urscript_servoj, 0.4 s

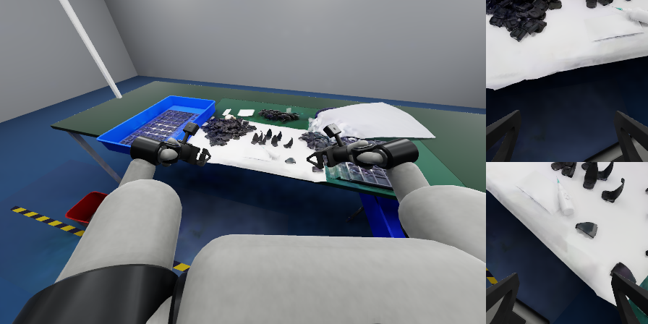R joints 10 43 22 -145 31 71 -29, 507 -236 197, 64 37 -67, 50 -87 -1, 89. L joints 10 40 22 -144 30 73 -26, 513 249 193, 67 -32 -67, -42 -91 1, 89. Torso joints 673. Base. Camera 64 62 595, 71 1 -70, 2 -100 0
servoj([0.1816, 0.7582, 0.3852, -2.5228, 0.5458, 1.2455, -0.5147]) # right
rq_move(3) # right
servoj([0.1797, 0.7026, 0.3849, -2.5060, 0.5295, 1.2764, -0.4511]) # left
rq_move(3) # left
set_torso([0.673])
set_base([0.000, 0.000, 0.0000])

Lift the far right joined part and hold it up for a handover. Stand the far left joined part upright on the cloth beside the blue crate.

set_base([0.019, -0.004, 0.0013])
